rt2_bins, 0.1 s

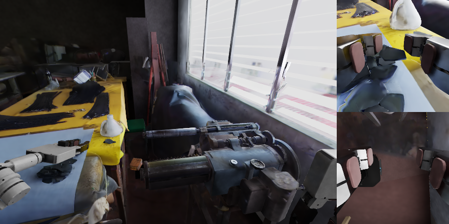R 363 -446 77, 0 0 -100, -5 -100 0, 101. L 869 520 59, 93 -11 -36, -15 -98 -11, 51. Base. Head 0 23. Camera 49 0 599, 92 0 -38, 0 -100 -1

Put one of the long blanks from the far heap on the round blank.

0 128 128 128 128 128 128 0 138 119 130 126 129 135 129 128 128 128 128 128
